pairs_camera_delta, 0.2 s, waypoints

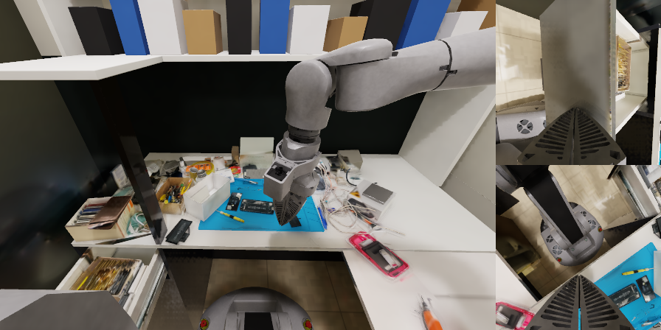R 91 141 513, -5 81 58, -79 -38 47, 0. L -407 513 478, 4 21 98, 3 -98 21, 0. Base. Camera 831, -1 -84 -54

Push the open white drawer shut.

R: position x=+0 y=+0 z=+0 rotation rx=+0.0 ry=+0.0 rz=+0.0 | L: position x=+0 y=+0 z=+0 rotation rx=+0.0 ry=-0.1 rz=+0.0 | base forward=+10 left=+0 turn_left=+0.0
